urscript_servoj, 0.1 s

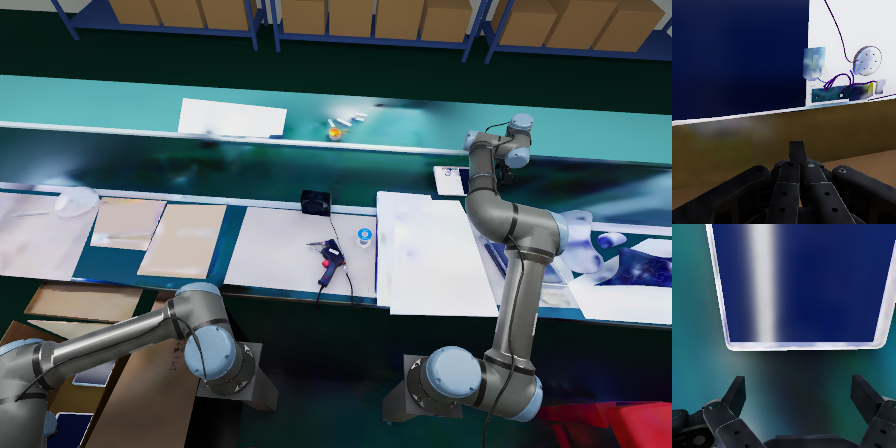R joints -102 -155 -34 -76 82 -106, 840 -667 43, 6 -17 -98, 100 4 6, 88. L joints 31 -172 -68 -32 107 120, -311 934 -373, -23 -19 -95, 2 -98 20, 0. Camera -186 -10 1079, 57 2 -82, 7 -100 2
servoj([-1.7831, -2.6977, -0.5907, -1.3277, 1.4233, -1.8488]) # right
rq_move(0) # right
servoj([0.5383, -3.0058, -1.1938, -0.5603, 1.8733, 2.0864]) # left
rq_move(255) # left

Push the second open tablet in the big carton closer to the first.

servoj([-1.7919, -2.7130, -0.5984, -1.3085, 1.4293, -1.8581]) # right
rq_move(17) # right
servoj([0.5379, -3.0217, -1.1870, -0.5533, 1.8733, 2.0861]) # left
